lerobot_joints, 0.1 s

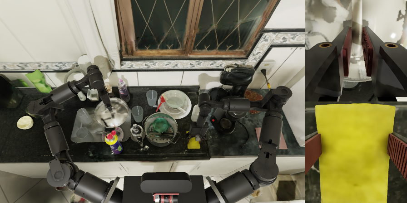R joints -5 41 14 -109 102 85 -96, 276 -227 88, -17 1 -98, 1 100 0, 72. L joints -12 37 -20 -90 -106 105 -3, 460 325 250, 0 1 -100, -90 -44 0, 12. Camera -86 34 1227, 52 1 -86, 0 -100 -1
{"right_j1.pos": -5.1, "right_j2.pos": 41.0, "right_j3.pos": 13.6, "right_j4.pos": -109.4, "right_j5.pos": 101.9, "right_j6.pos": 84.6, "right_j7.pos": -96.3, "right_grip.pos": 84, "left_j1.pos": -12.3, "left_j2.pos": 36.7, "left_j3.pos": -20.4, "left_j4.pos": -90.2, "left_j5.pos": -106.0, "left_j6.pos": 105.4, "left_j7.pos": -2.8, "left_grip.pos": 15}

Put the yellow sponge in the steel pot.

{"right_j1.pos": -3.9, "right_j2.pos": 39.8, "right_j3.pos": 14.5, "right_j4.pos": -109.8, "right_j5.pos": 103.6, "right_j6.pos": 85.5, "right_j7.pos": -96.5, "right_grip.pos": 80, "left_j1.pos": -12.3, "left_j2.pos": 36.7, "left_j3.pos": -20.4, "left_j4.pos": -90.2, "left_j5.pos": -106.0, "left_j6.pos": 105.4, "left_j7.pos": -2.8, "left_grip.pos": 0}
